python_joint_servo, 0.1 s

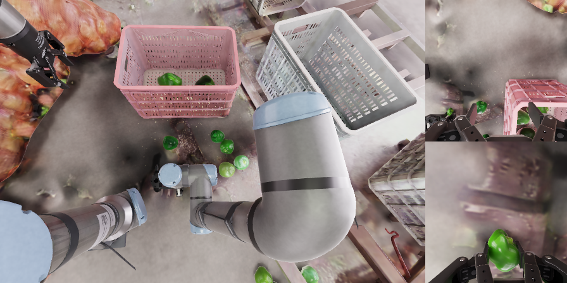R joints -2 -125 -123 -23 90 -3, 155 101 20, 1 -1 -100, 100 1 1, 44. L joints -70 -85 -100 -86 86 -70, 470 400 422, 0 -7 -100, 100 0 0, 84. Camera 70 4 905, 31 -8 -95, -8 -99 6
right.servo_j([-0.041, -2.186, -2.140, -0.395, 1.566, -0.060])
right.gripper.move(0.044)
left.servo_j([-1.215, -1.479, -1.749, -1.508, 1.507, -1.221])
left.gripper.move(0.084)

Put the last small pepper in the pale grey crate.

right.servo_j([-0.043, -2.181, -2.139, -0.402, 1.567, -0.063])
right.gripper.move(0.004)
